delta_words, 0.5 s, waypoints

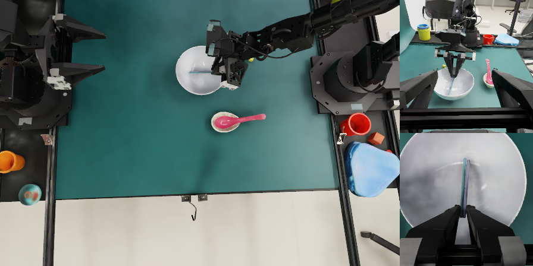R 42 700 321, -55 83 4, 7 0 100, 7. L -211 491 268, 100 7 6, 6 -6 -100, 68. Camera 764, 0 98 19, 100 0 0

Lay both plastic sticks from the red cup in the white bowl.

R left 4 up 2 tipleft 2 close 7 L tipaway 0
